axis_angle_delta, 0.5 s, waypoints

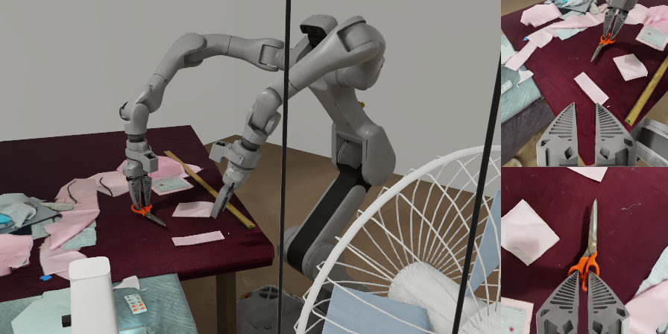R 562 -282 39, 0 0 -100, 98 18 0, 19. L 462 77 130, 24 -34 -91, -82 -57 0, 46. Base. Camera 1246 1399 828, -53 -78 -34, -83 56 0

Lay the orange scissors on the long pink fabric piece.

right position: 0.0 -1.6 -0.2; rotation: -0.01 0.00 -1.00 6.0; gripper: 1.1
left position: 0.0 0.0 0.0; rotation: 0.52 -0.30 0.80 0.1; gripper: 4.8
